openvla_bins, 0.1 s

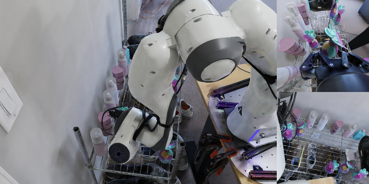R -1 166 1099, 16 -6 98, 98 15 -15, 62. Camera 856, -1 -64 -77

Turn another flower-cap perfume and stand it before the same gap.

125 129 128 128 119 116 65
